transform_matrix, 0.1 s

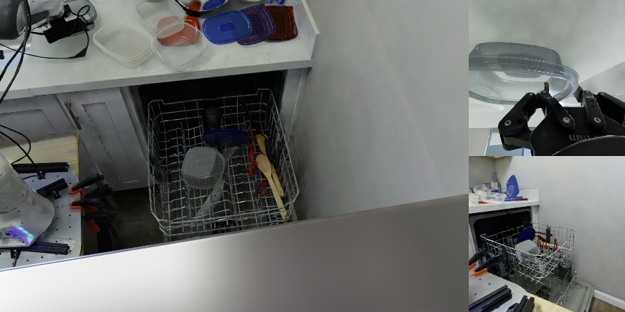R 116 696 42, -24 63 -74, -93 -36 -1, 49. Camera 481 -606 903, 14 54 -83, 97 -25 0
matrix: 0.270 -0.933 -0.239 0.116 -0.688 -0.360 0.630 0.696 -0.674 -0.006 -0.739 0.042; gripper: 0.049

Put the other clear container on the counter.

matrix: 0.277 -0.930 -0.243 0.117 -0.683 -0.369 0.630 0.698 -0.676 -0.008 -0.737 0.047; gripper: 0.048
